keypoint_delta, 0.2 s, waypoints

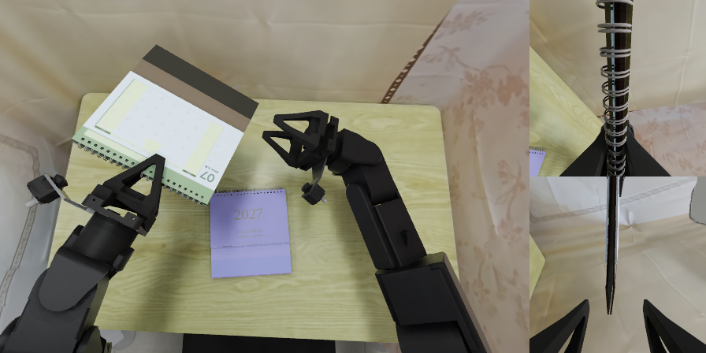R 16 416 176, -92 -29 25, 32 -94 9, 54. L -152 354 97, 38 21 90, 32 -94 8, 11. Camera 671, 0 98 22, 100 0 0

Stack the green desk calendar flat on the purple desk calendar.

R501502499499503501502495502 L501500499494510500502488502
